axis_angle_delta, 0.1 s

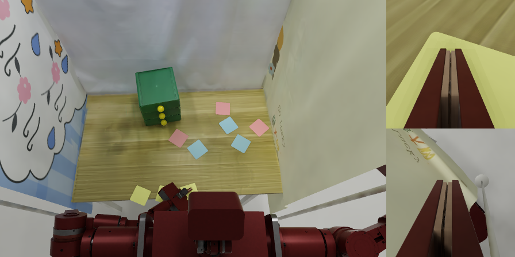R 264 -483 489, 29 1 -96, -65 -73 -21, 0. L 235 54 19, 50 -61 -61, -77 -64 0, 0. Camera -1 53 1313, 40 -1 -92, 0 -100 1

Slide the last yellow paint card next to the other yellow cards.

right position: 0.0 0.0 0.0; rotation: 0.34 0.63 0.70 0.1
left position: -0.4 0.6 -0.1; rotation: 0.94 0.27 0.19 0.1
